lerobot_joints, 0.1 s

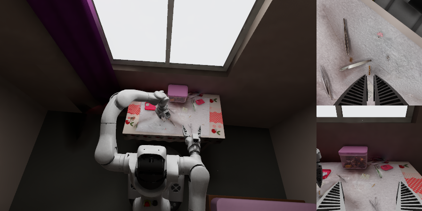R joints -128 3 9 -163 5 -17 5, 333 -267 169, 92 -2 -39, -2 -100 1, 119. L joints -58 2 134 -87 -34 11 -50, 460 -37 39, 1 1 -100, -57 82 0, 14. Camera -126 -44 1389, 46 3 -89, 4 -100 -1
{"right_j1.pos": -128.0, "right_j2.pos": 3.1, "right_j3.pos": 8.7, "right_j4.pos": -162.8, "right_j5.pos": 5.4, "right_j6.pos": -17.4, "right_j7.pos": 5.3, "right_grip.pos": 99, "left_j1.pos": -58.0, "left_j2.pos": 2.3, "left_j3.pos": 133.6, "left_j4.pos": -87.2, "left_j5.pos": -33.9, "left_j6.pos": 10.9, "left_j7.pos": -50.3, "left_grip.pos": 12}

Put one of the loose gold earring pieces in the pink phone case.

{"right_j1.pos": -128.0, "right_j2.pos": 3.1, "right_j3.pos": 8.7, "right_j4.pos": -162.8, "right_j5.pos": 5.4, "right_j6.pos": -17.4, "right_j7.pos": 5.3, "right_grip.pos": 99, "left_j1.pos": -57.8, "left_j2.pos": 2.3, "left_j3.pos": 133.4, "left_j4.pos": -87.0, "left_j5.pos": -34.2, "left_j6.pos": 10.9, "left_j7.pos": -50.4, "left_grip.pos": 13}
